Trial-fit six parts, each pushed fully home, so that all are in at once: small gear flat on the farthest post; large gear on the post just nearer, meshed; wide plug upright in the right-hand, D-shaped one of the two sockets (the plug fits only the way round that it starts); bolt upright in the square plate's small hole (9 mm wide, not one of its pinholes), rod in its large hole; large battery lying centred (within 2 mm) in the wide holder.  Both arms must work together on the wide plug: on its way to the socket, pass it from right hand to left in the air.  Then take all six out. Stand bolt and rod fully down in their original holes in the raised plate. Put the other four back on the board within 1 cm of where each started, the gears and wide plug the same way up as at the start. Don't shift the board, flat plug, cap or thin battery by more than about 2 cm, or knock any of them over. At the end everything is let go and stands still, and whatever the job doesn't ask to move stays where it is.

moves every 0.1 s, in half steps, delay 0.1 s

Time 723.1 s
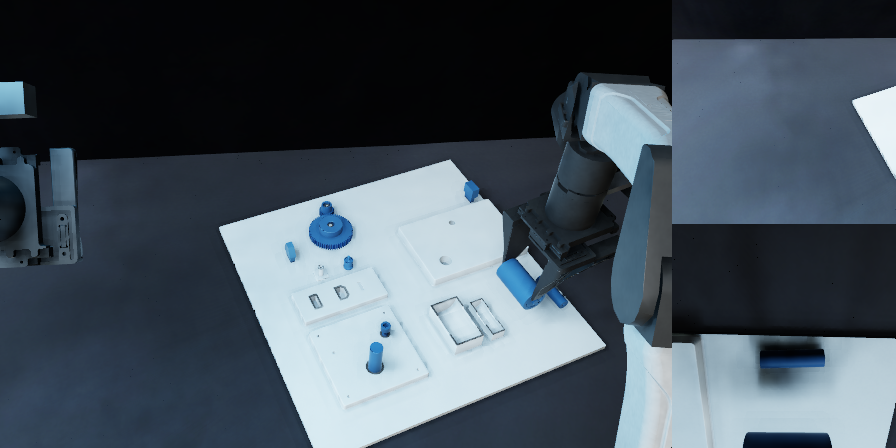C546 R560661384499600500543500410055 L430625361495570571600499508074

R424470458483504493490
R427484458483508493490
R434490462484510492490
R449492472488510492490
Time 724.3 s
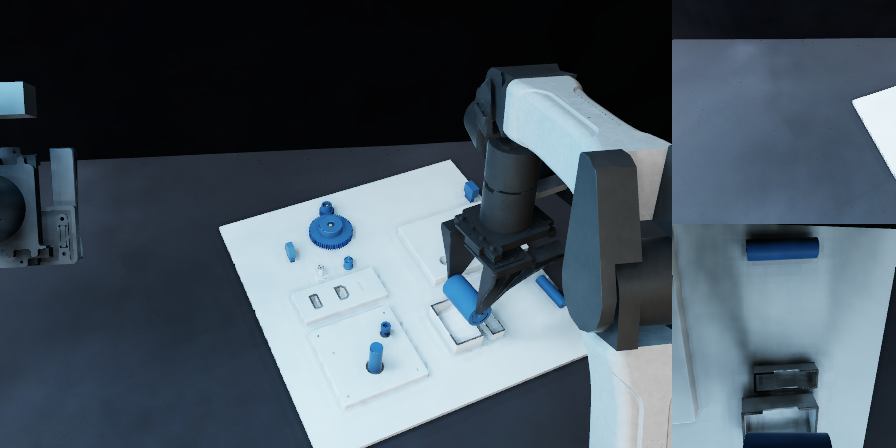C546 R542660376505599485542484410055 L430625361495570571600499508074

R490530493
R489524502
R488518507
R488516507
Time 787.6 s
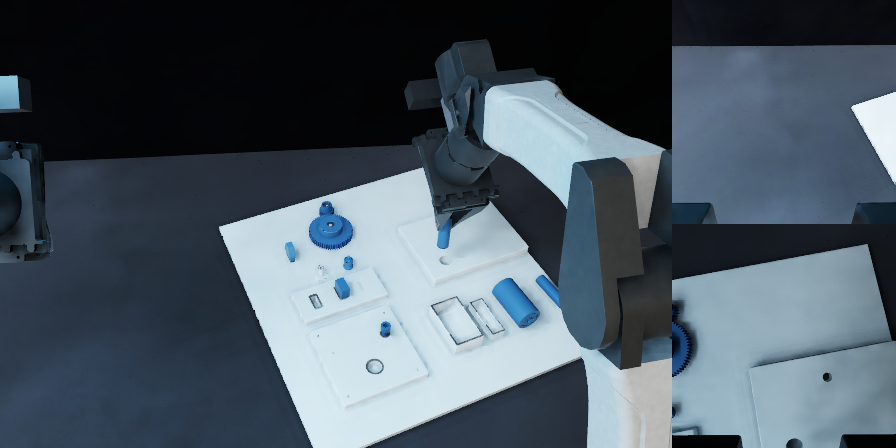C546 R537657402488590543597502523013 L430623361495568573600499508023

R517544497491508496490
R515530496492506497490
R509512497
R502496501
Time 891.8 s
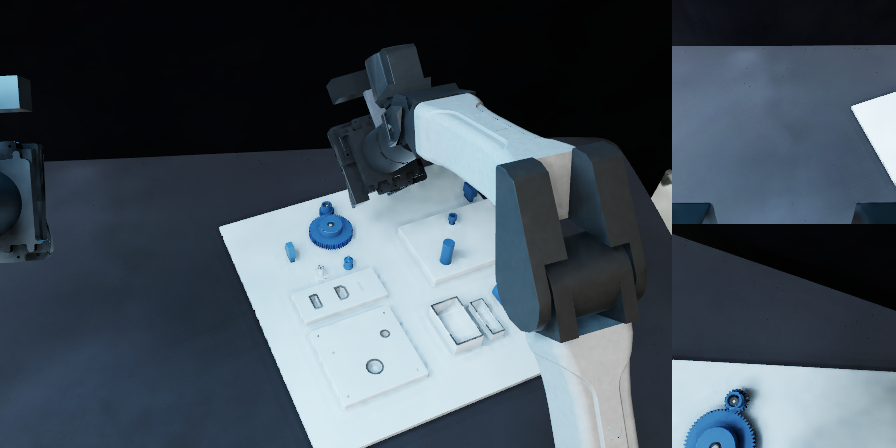C546 R512662419472578555589500546053 L430623361495569573600499508023

R442488485507506507500
R447496486507508504500
R457504488507506504500
R468504498508506506500
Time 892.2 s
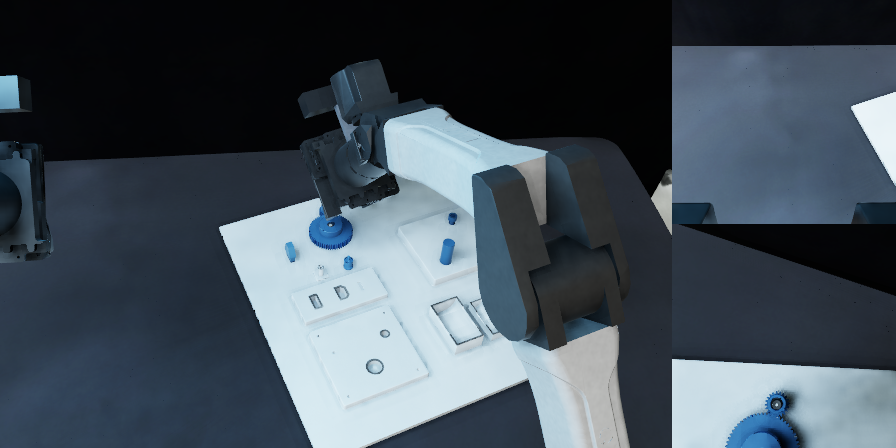C546 R504665415472578556589500545053 L430623361495569573600499508023

R481508504505506506500
R488504507505506506500
R486500510505504506500
R487508505504504505500
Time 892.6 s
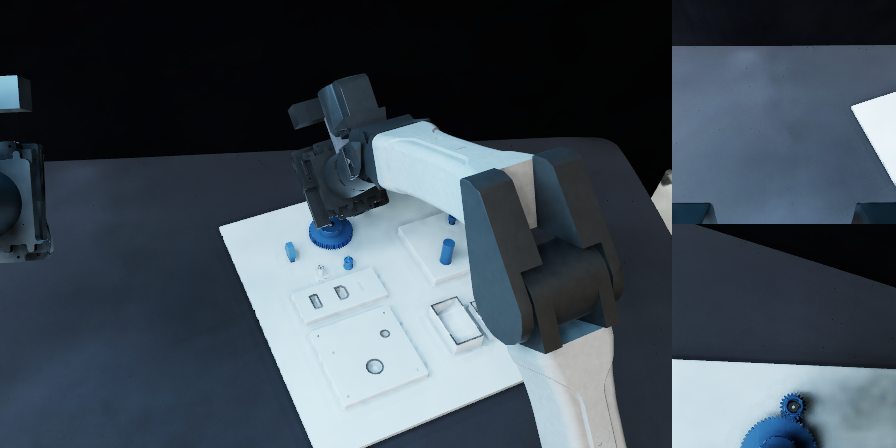C546 R502668415472577557590500545053 L430623361495569573600499508023

R487512501
R488516499
R487520498
R487518498
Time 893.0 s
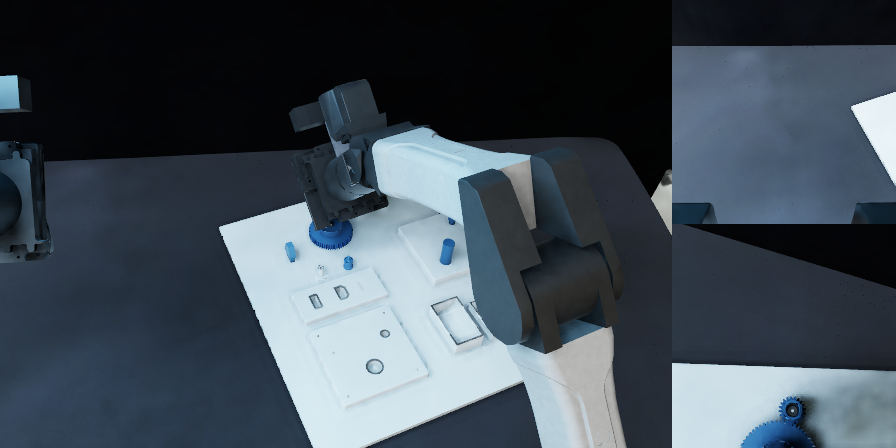C546 R502669415472576559590500544053 L430623361495569573600499508023

R487514498
R488514497
R488512497
R489514495
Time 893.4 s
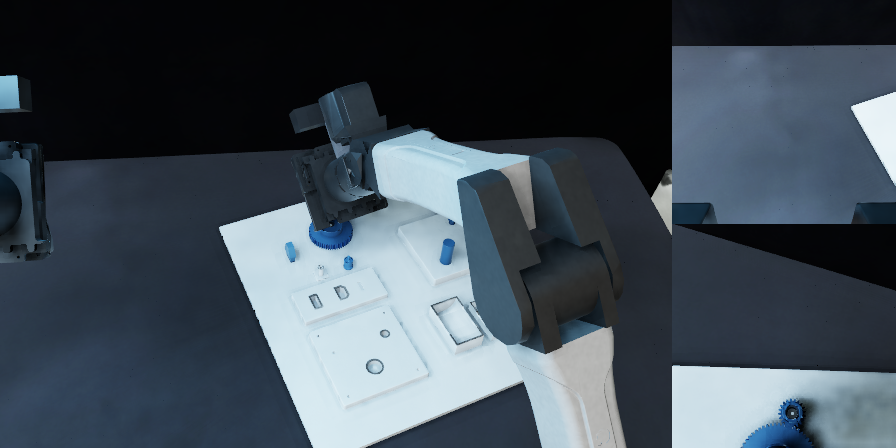C546 R502670415471575560590500544053 L430623361495569573600499508023

R489514495
R489514495
R493514496
R498514499
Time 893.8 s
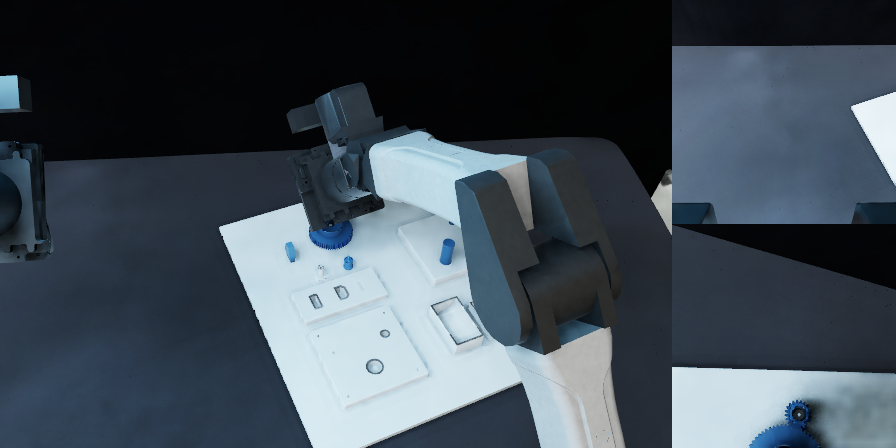C546 R500670415471575560590500543053 L430623361495569573600499508023

R502512501
R502508501
hold
R502496501
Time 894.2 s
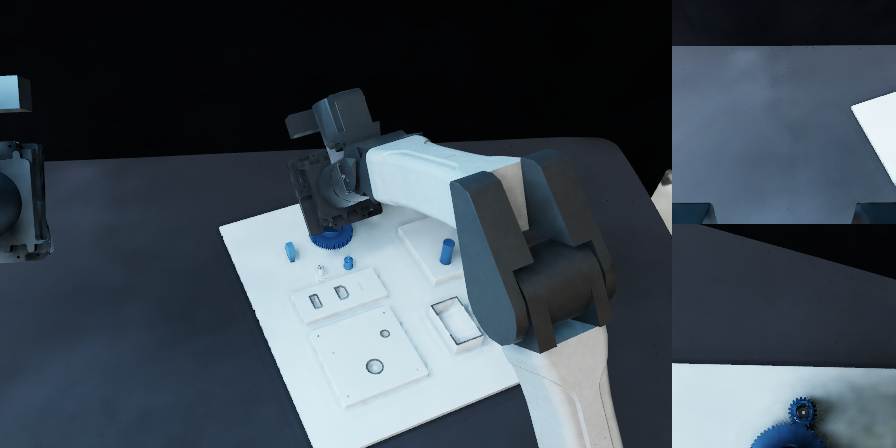C546 R500672415471576559590501543053 L430623361495569573600499508023

R502494501
R502494501
R501494503
R501494503
R502494501
R501494503
R502496501
R502496501
R502496501500500500460
R501496503500500500460
R499496502500498500461
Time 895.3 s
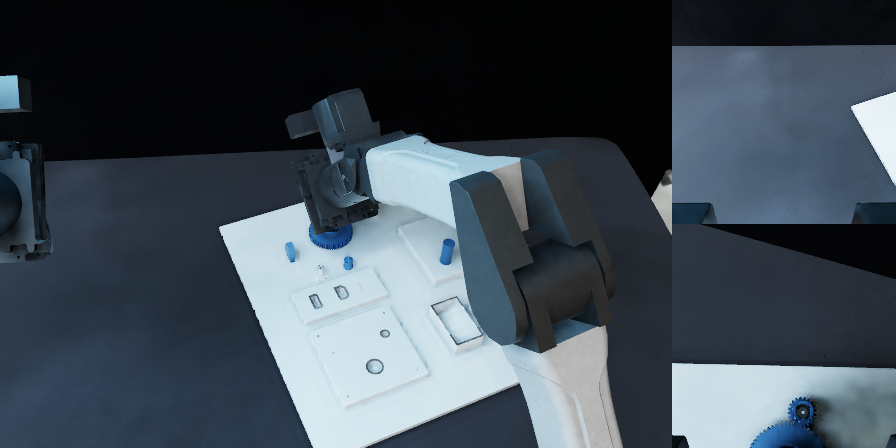C546 R500672415472576559590501543034 L430623361495569573600499508023

R499496502500498500470
R499496502500498500471
R498498499500498500471
R497494498
R498492496
R498482496
R499474497
R499462497
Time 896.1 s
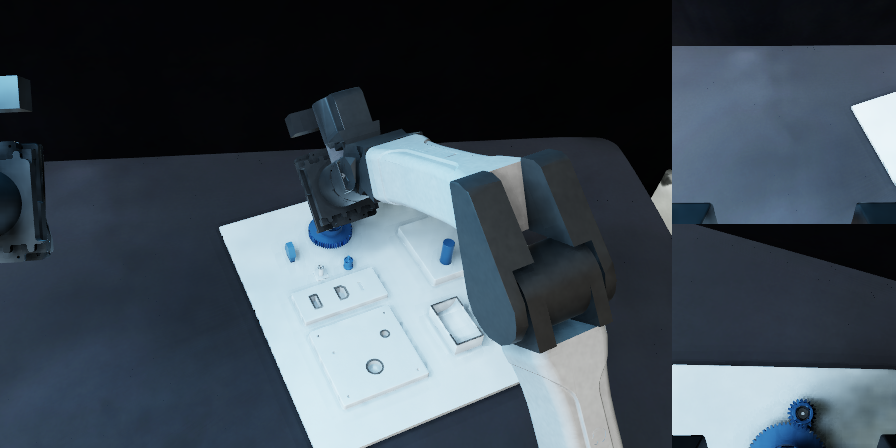C546 R500671415472576559590501543030 L430623361495569573600499508023

R499454497
R504432498500500500490
R507410500
R530418516502506501490
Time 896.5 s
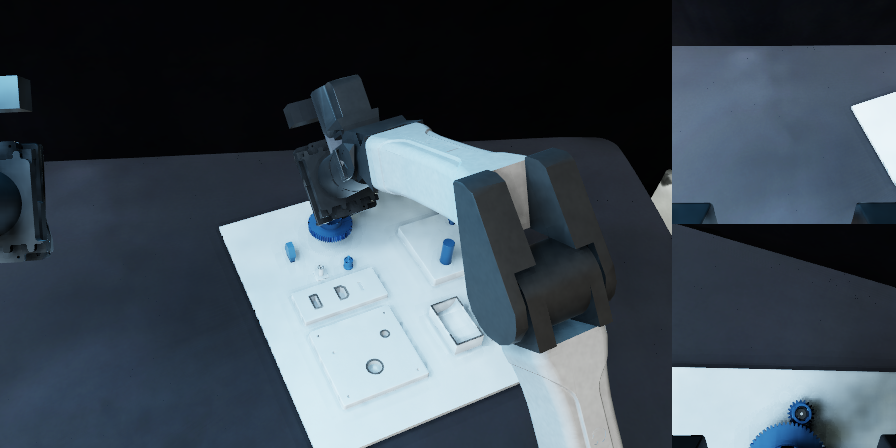C546 R500667415472577558590501543030 L430623361495569573600499508023

R555434525502512501490
R579462527498516499490
R595482531494518498490
R595490535494518498490
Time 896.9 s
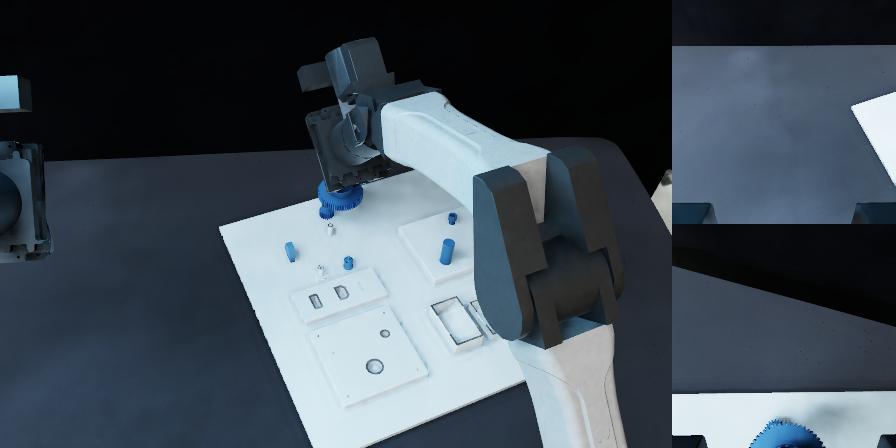C546 R506657421474575561592501538030 L430623361495569573600499508023

R587498540496518499490
R559516523494512498490
R560532519489510498490
R564536519488512497490
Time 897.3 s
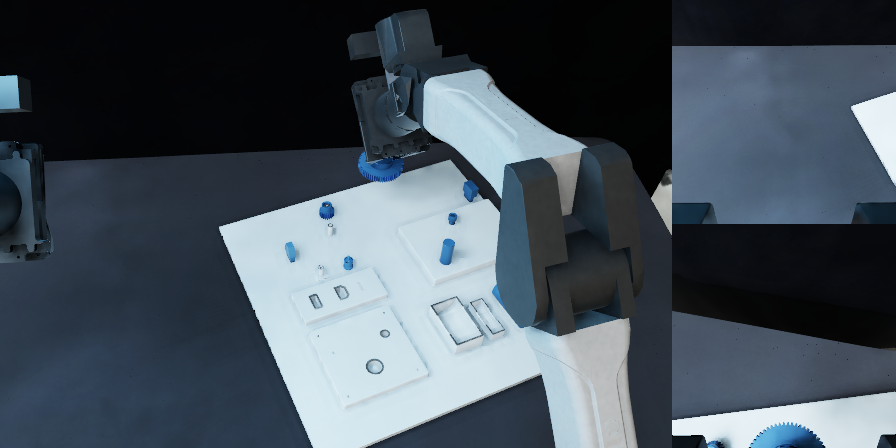C546 R518653429480573566596501529030 L430623361495569573600499508023

R575530532489514498490
R564522524492512497490
R561534520491512499490
R550548512491510499490
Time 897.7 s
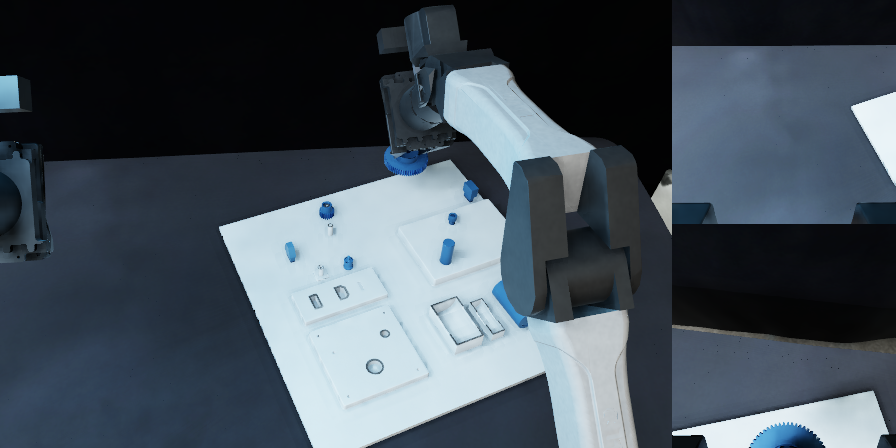C546 R528655435485573566598501522030 L430623361495569573600499508023

R544554513491508499490
R530562506491506499490
R521558505494504498490
R511548505
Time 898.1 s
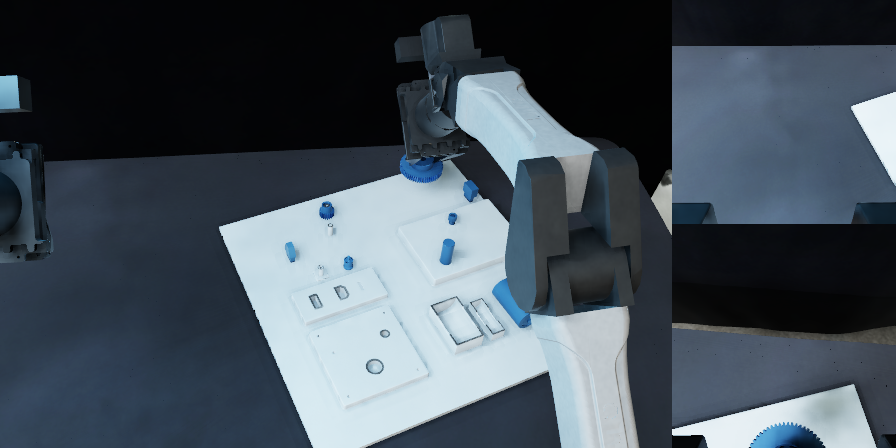C546 R533660436488576564598501518030 L430623361495569573600499508023

R505546503
R505546503
R506550502
R506548502
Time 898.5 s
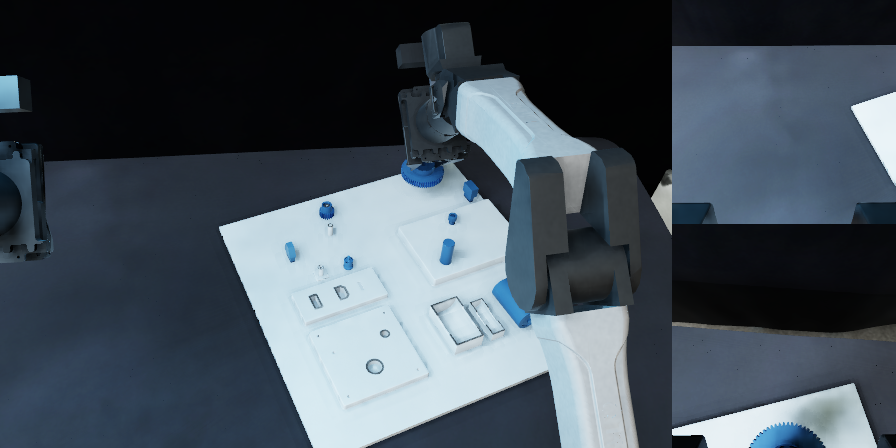C546 R534663437488576564598501518030 L430623361495569573600499508023

R506548502
R507550500
R507548500
R506542502
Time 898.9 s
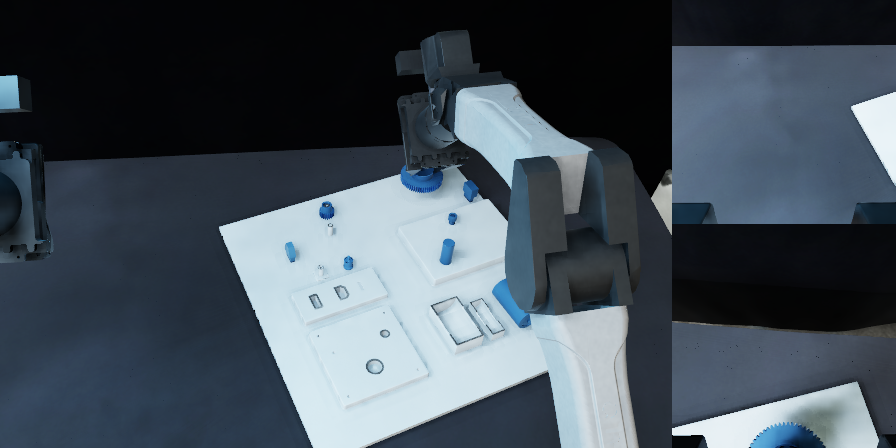C546 R534665437488576564598501518030 L430623361495569573600499508023

R506536502
R506532499
R506530499
R506532499
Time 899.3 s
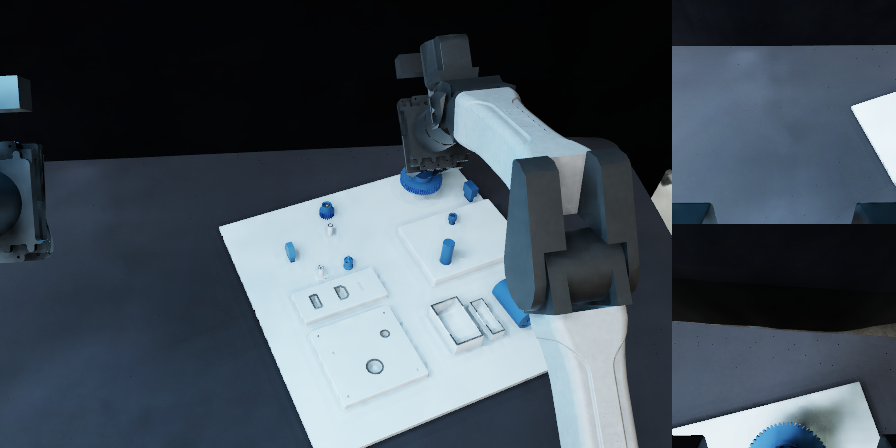C546 R534666437488576564598501518030 L430623361495569573600499508023

R506530499
R507528497
R506520499
R504510501
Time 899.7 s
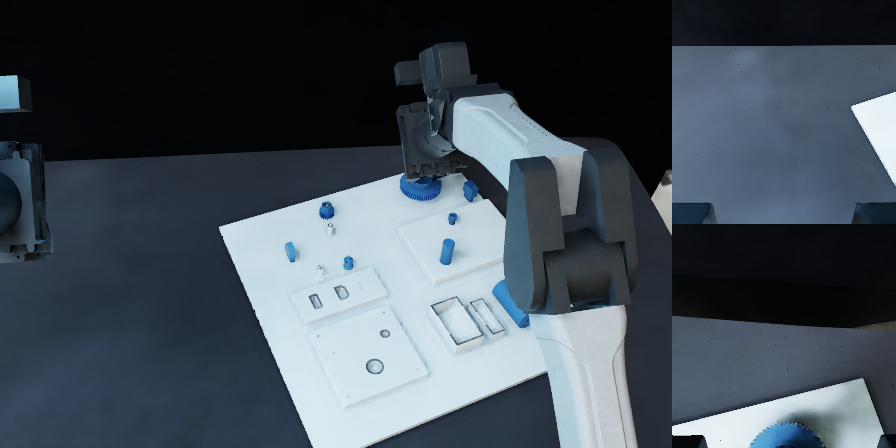C546 R534670437488576563598501518030 L430623361495569573600499508023

R505500503
R505494503
R504496501
hold
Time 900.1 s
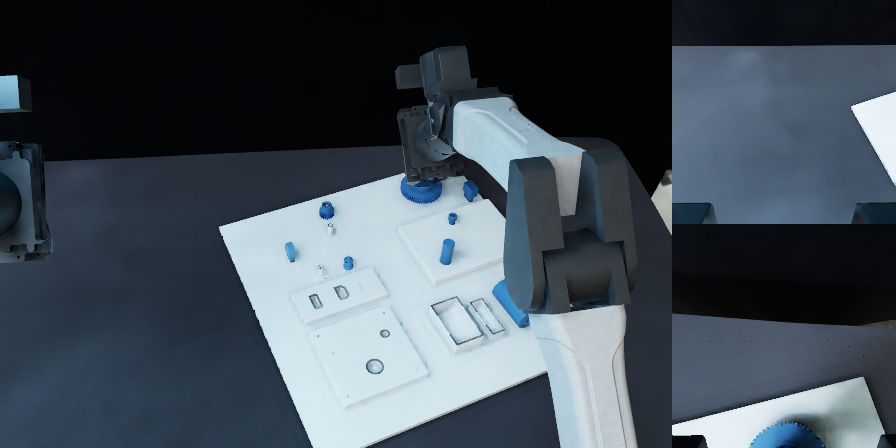C546 R534671437488576564598501518030 L430623361495569573600499508023

hold
hold
R498496499
R498496499
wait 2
R498500499
R498504499
R498506499
R497504501
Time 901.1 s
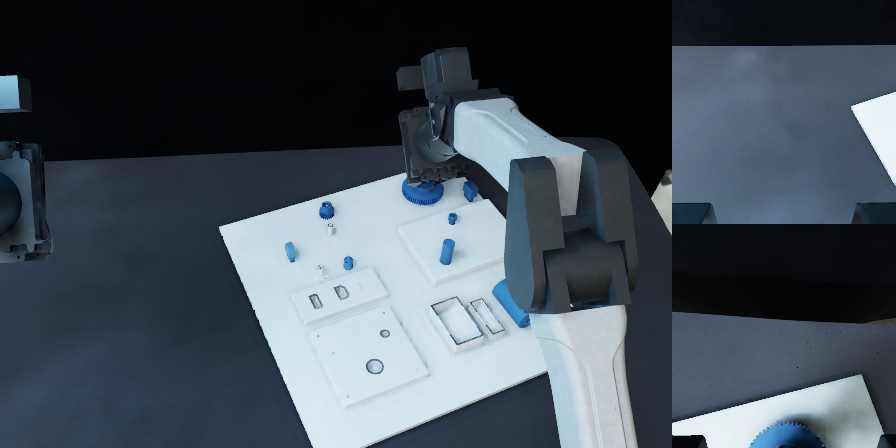C546 R535671437489577563599501517030 L430623361495569573600499508023

R498502503
R497500505
R498500503502500501515
R498500503502500501515
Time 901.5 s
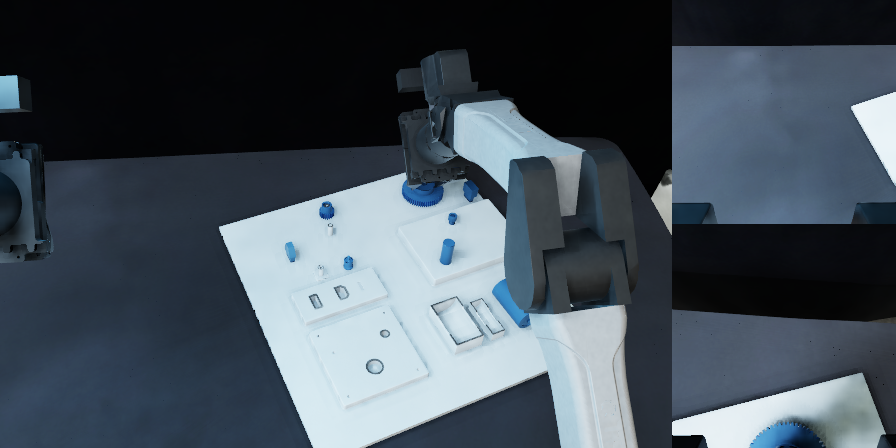C546 R535672437489577563599500517030 L430623361495569573600499508023

R498500503502500501514
hold
hold
hold
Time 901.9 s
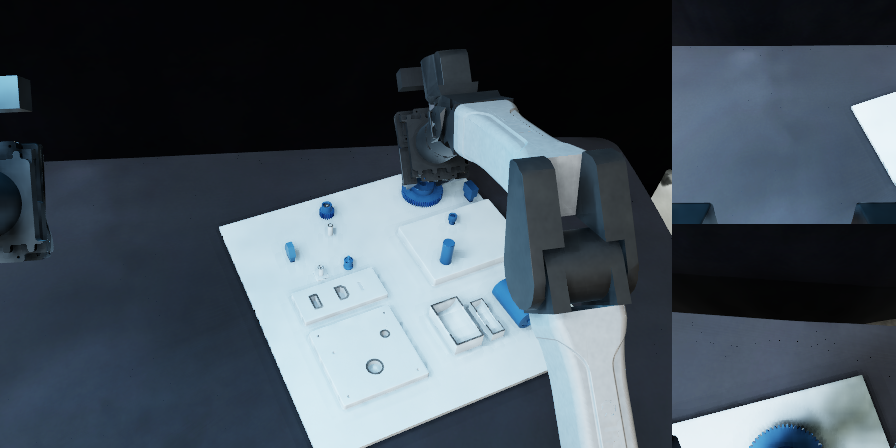C546 R534672437488576564599500517043 L430623361495569573600499508023

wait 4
R498494499
R498488499
R498478499
R498466499
R493438496500498500500
R486410493
R458414484500490500500
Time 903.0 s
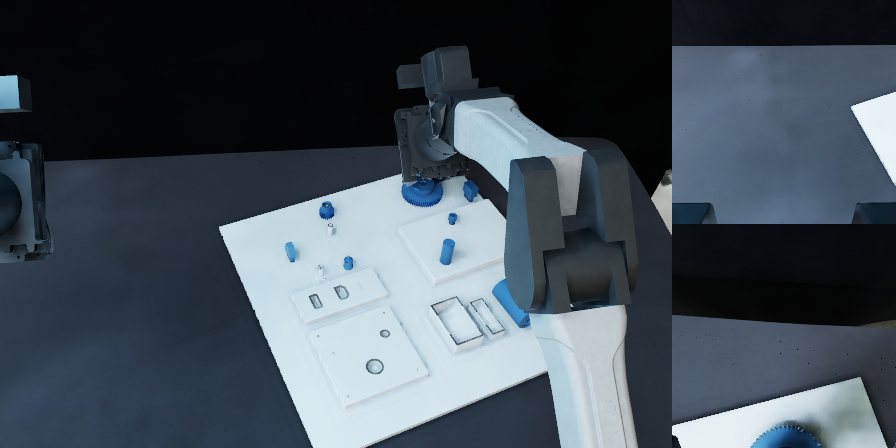C546 R534669437488576564599500517043 L430623361495569573600499508023

R435432471500486500500
R412456452497480501500
R396462444497476501500
R395458445500476500500
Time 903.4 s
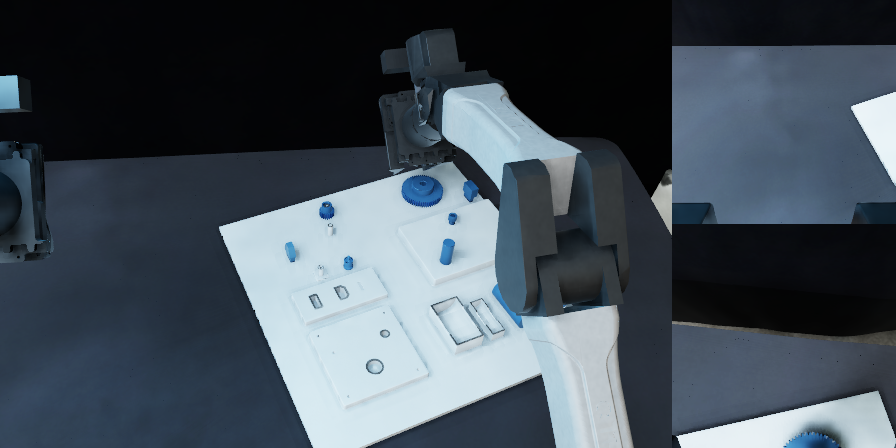C546 R527665436485575564597500522043 L430623361495569573600499508023

R403446454506478502500
R431440470508484503500
R433442474509484504500
R427446479514482505500
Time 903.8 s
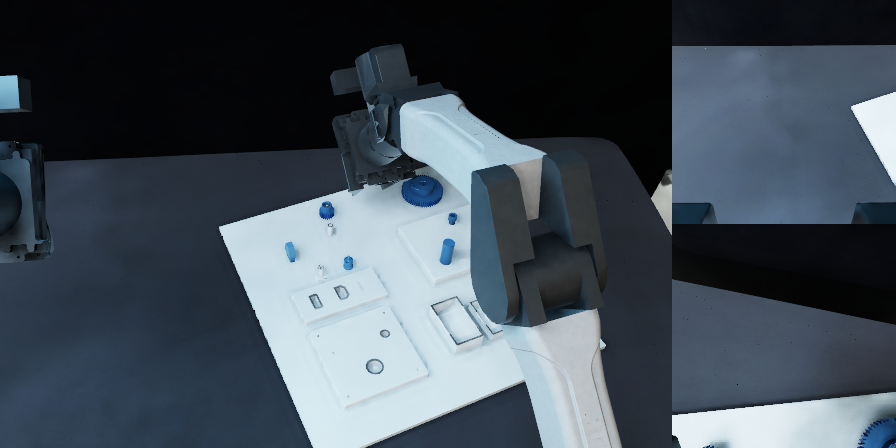C546 R513667429480578559595500532043 L430623361495569573600499508023

R421450478514482505500
R430448482514484505500
R445456492514488505500
R464466500513492506500
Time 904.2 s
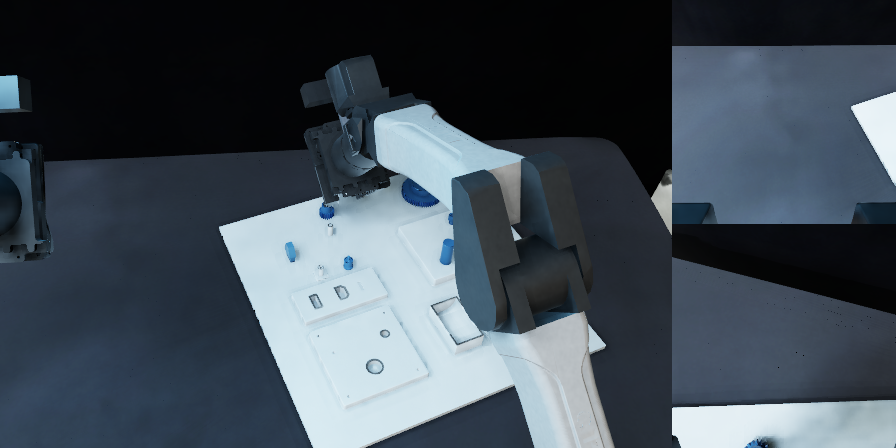C546 R503669425475578558592500538043 L430623361495569573600499508023

R476476500513494506500
R480478501511494505500
R481474504511496505500
R478462507513496506500
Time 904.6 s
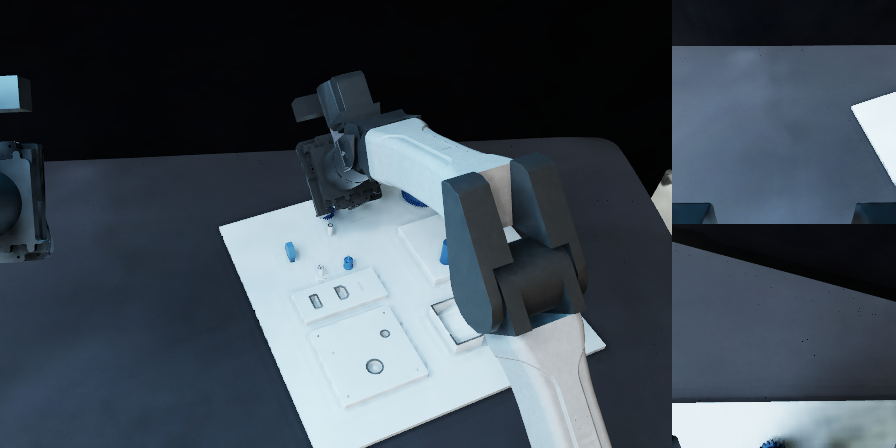C546 R502673424475577558592500540043 L430623361495569573600499508023

R477464509513496506500
R478472504511496505500
R477474501509496504500
R477476501508496503500
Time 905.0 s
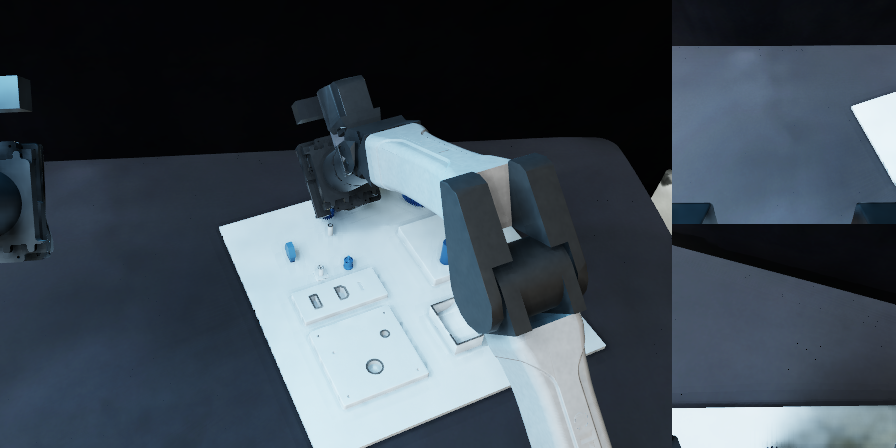C546 R501674424474576560592500540043 L430623361495569573600499508023

R478474500508496503500
R481472499507496504500
R484474499505496503500
R485472497505496503500
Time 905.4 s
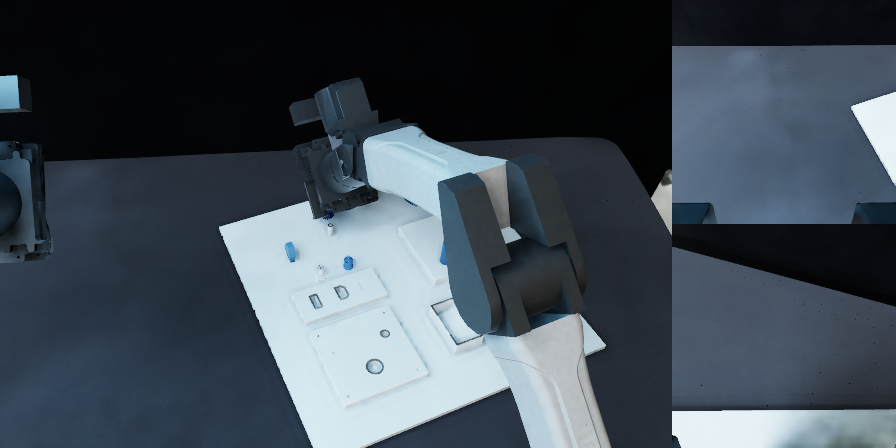C546 R500674425473575560592500540043 L430623361495569573600499508023

R487474498505496503500
R485472497505496503500
R487474498505496503500
R487474498
R488474499
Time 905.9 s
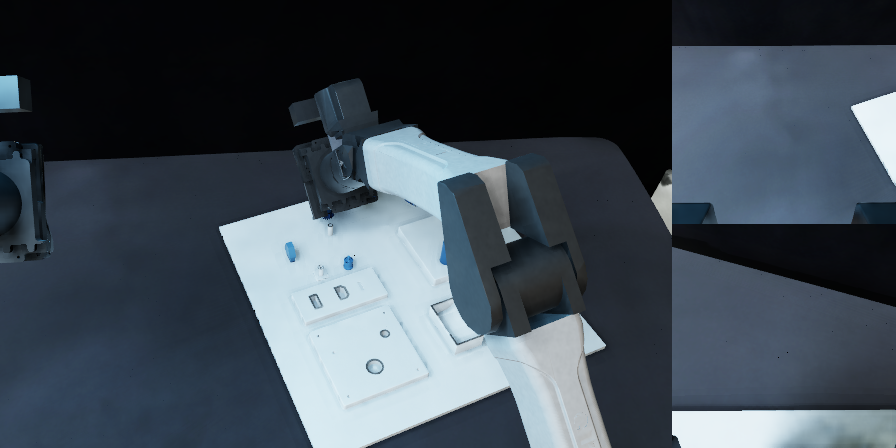C546 R500674424473575561592500540043 L430623361495569573600499508023

R492476502
R498478503
R502486504
R505494503
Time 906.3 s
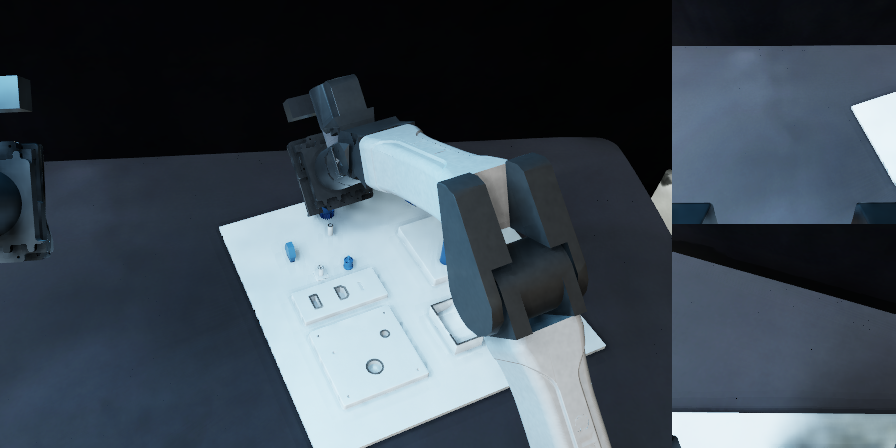C546 R498671424472573562591501541043 L430623361495569573600499508023

R505502503
R505504503
R503504502
R502504501
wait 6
R502502501498500499460
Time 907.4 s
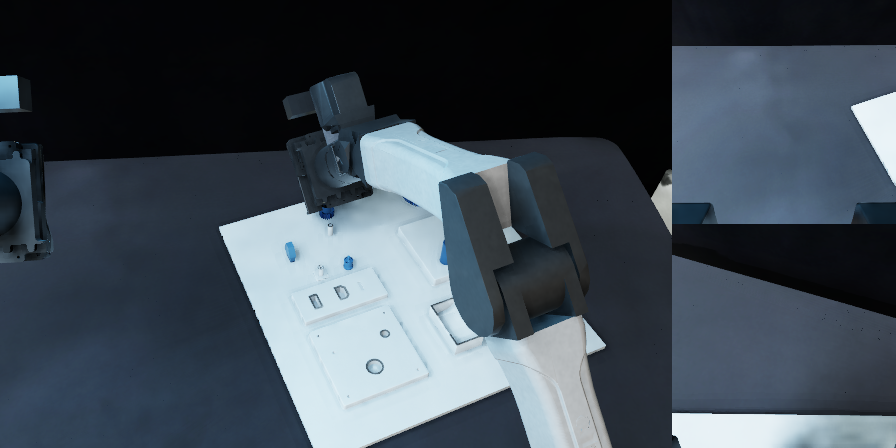C546 R498671424471573562591501542043 L430623361495569573600499508023

R502502501498500499460
R502502501499500497470
R496502499500500500488
R500504500498502499488
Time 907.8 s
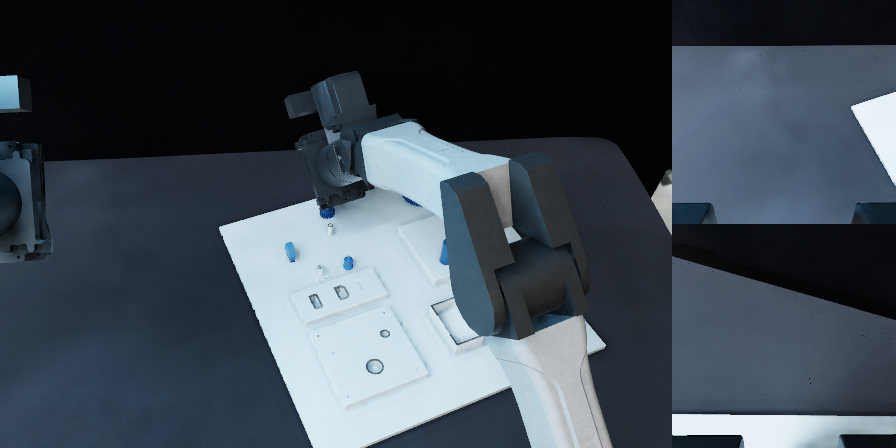C546 R499671425471573562591500542012 L430623361495569573600499508023

R500504500498502499488
R501498498
R501494498500500500490
R501486498
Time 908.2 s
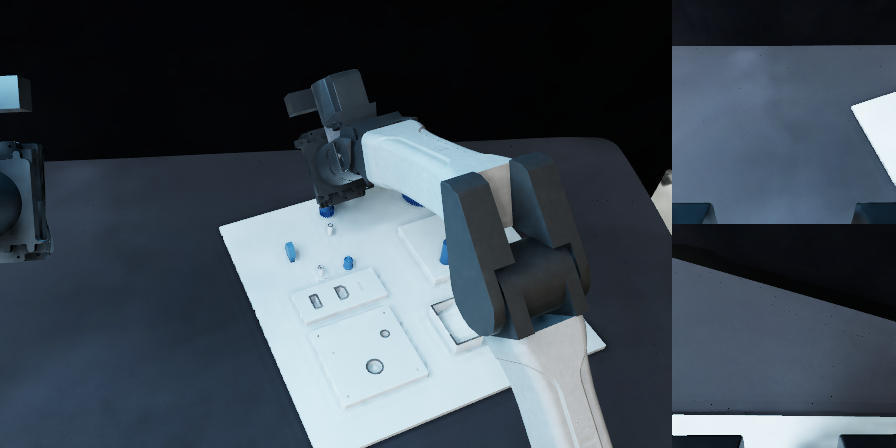C546 R499670425471573562591500542012 L430623361495569573600499508023

R501476498
R501466498
R501456498
R505438496
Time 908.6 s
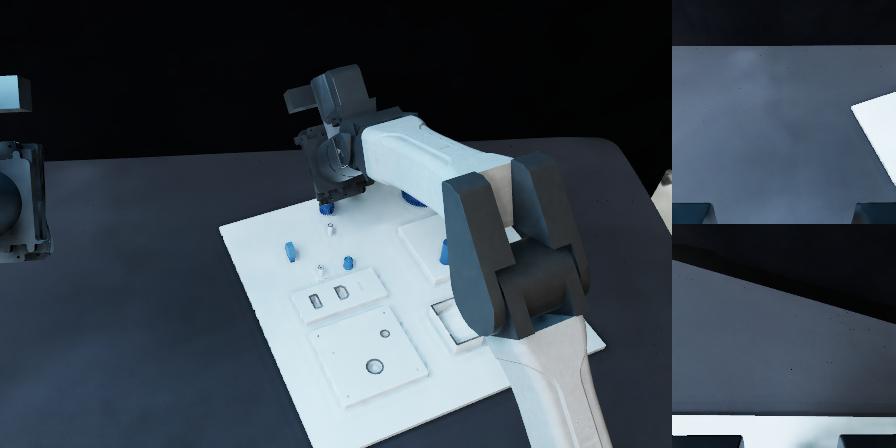C546 R499668425472573562591500542012 L430623361495569573600499508023

R508420496
R538428494500508500490
R569446487497512501490
R587466482496516499490
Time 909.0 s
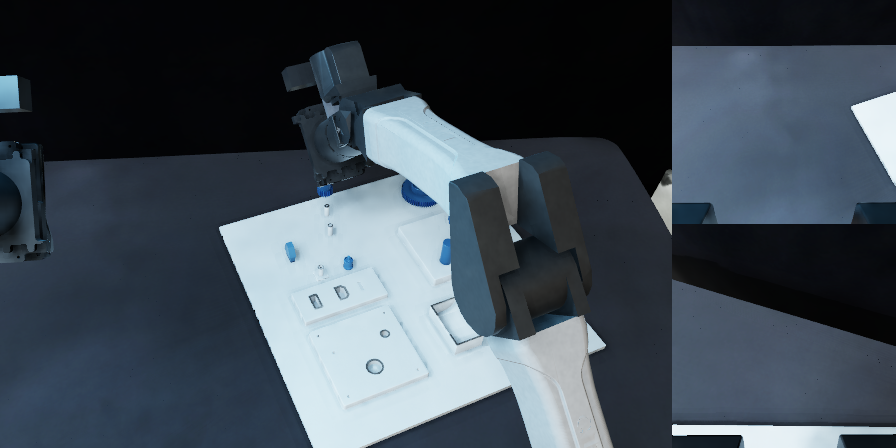C546 R499660426471572563591500541012 L430623361495569573600499508023

R606486483494518498490
R608502484494520498490
R603508483496520499490
R568502488500514500490
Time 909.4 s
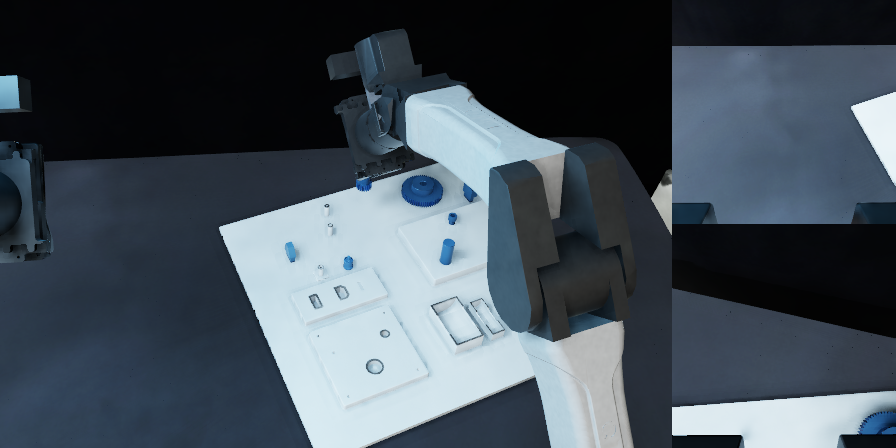C546 R514658424478574563594500533012 L430623361495569573600499508023

R561500496504512501490
R555498501508512503490
R558502500508512503490
R548496504508510503490
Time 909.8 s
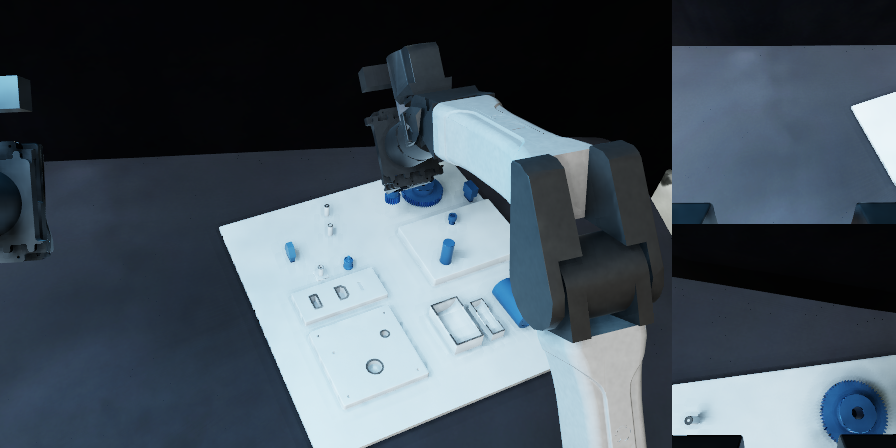C546 R523662423482576563596500527012 L430623361495569573600499508023

R530502506508508503490
R514506505508504503490
R506512502508502503490
R506514499506502502490
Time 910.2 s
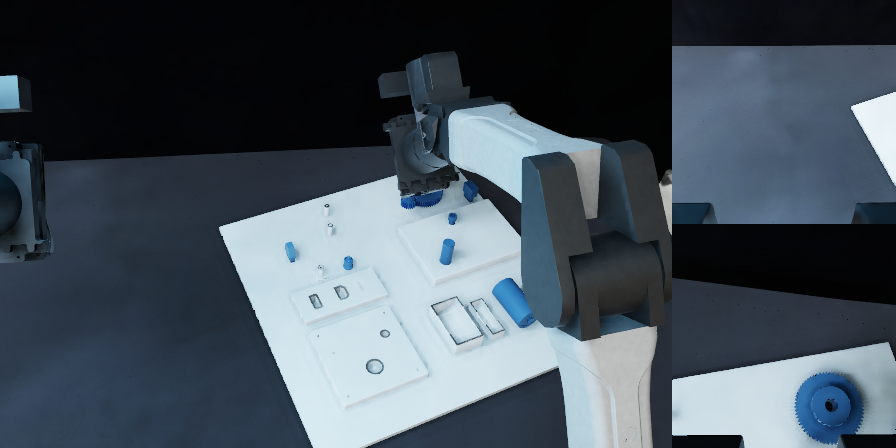C546 R528664423484575564597500524012 L430623361495569573600499508023

R506512499506502502490
R506510499506502502490
R506512499
R506516499
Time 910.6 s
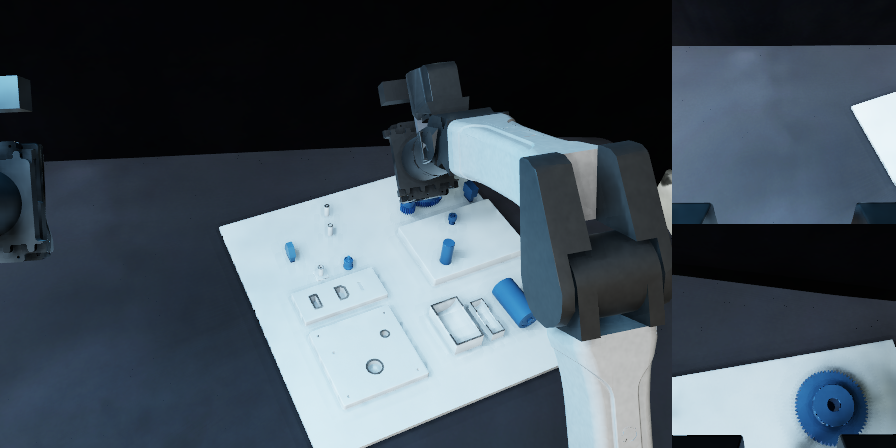C546 R528667423484574565597500524012 L430623361495569573600499508023

R506516499
R506516499
R505514496
R506514495
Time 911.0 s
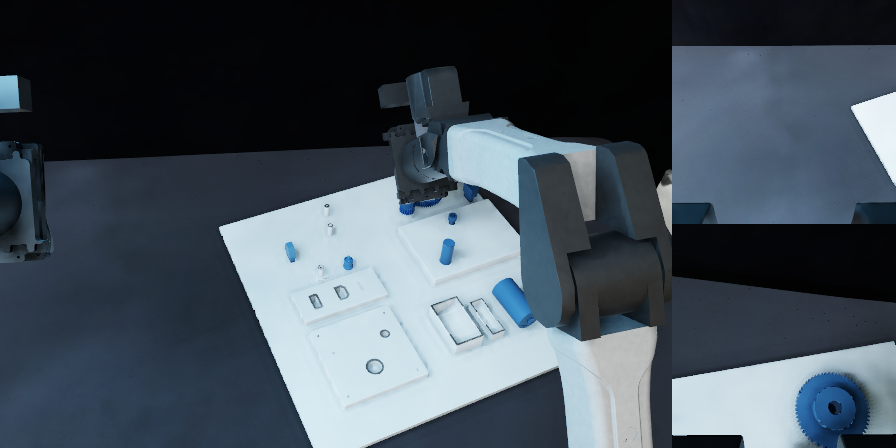C546 R528668424483573566597500524012 L430623361495569573600499508023

R507514493
R507514493
R508516491
R507510493
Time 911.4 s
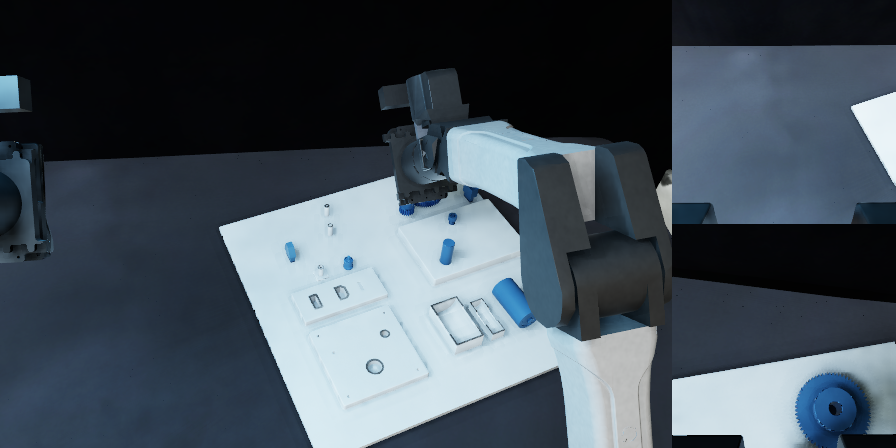C546 R528669424483573566597500524012 L430623361495569573600499508023

R506502499
R505492503
R504490505
R503492502
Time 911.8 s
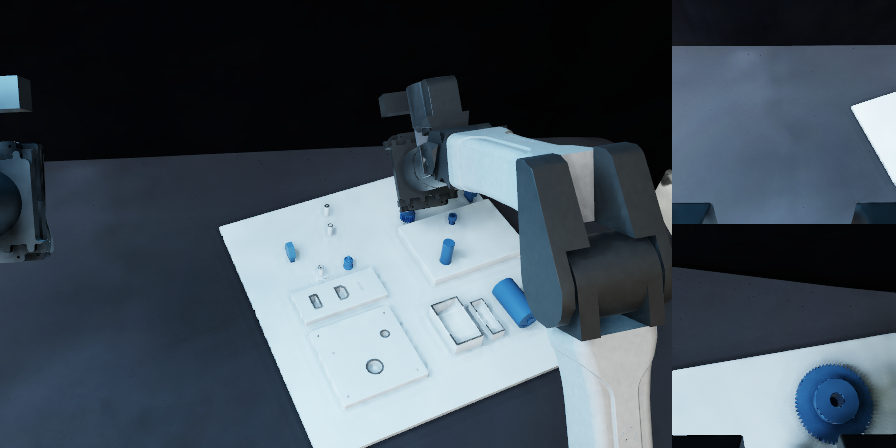C546 R528670423483574566597500524012 L430623361495569573600498508023

R503494499
R501494498
R498494499
R500494500
R500492500
R500494500
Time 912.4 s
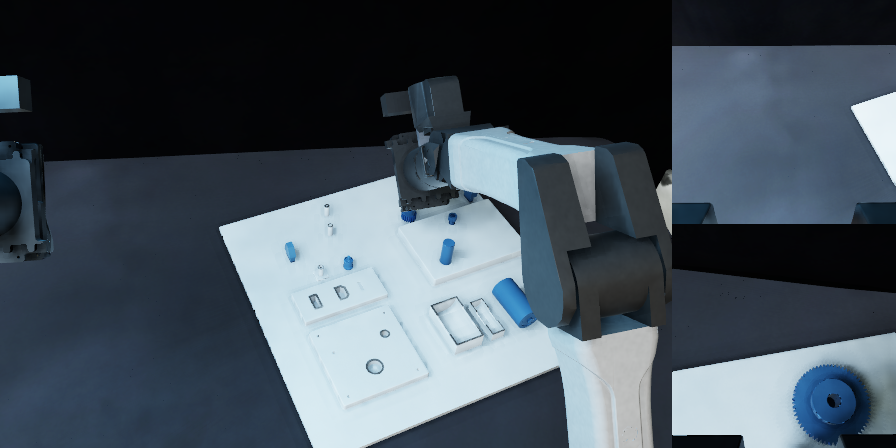C546 R528670423484573566597501523012 L430623361495569573600498508023

hold
hold
hold
hold
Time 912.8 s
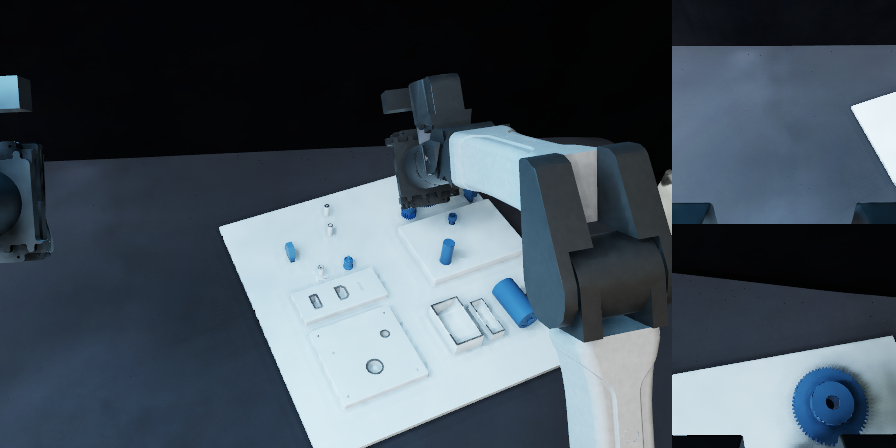C546 R528669423483573566597501523012 L430623361495569573600498508023

R498506499
R500510500
R498512499
R498514499
R498516499
R500514500
R499512502500500500514
R499510502500500500512
R499510502500500500512
